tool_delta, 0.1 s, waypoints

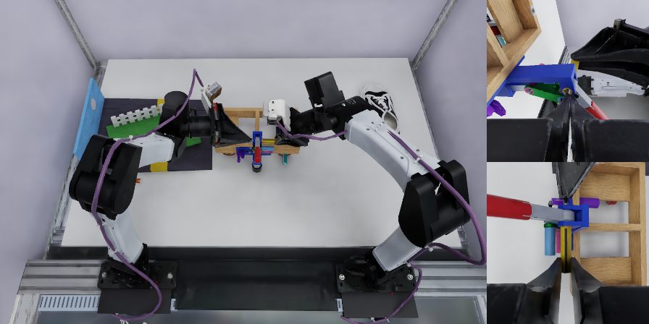R 75 779 496, -76 63 14, 3 -17 98, 11. L -11 783 508, 98 14 15, 16 -97 -16, 0. Camera 955, -2 88 48, 100 2 0

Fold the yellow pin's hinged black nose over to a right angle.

R500500500501501500489 L498498500500499499500
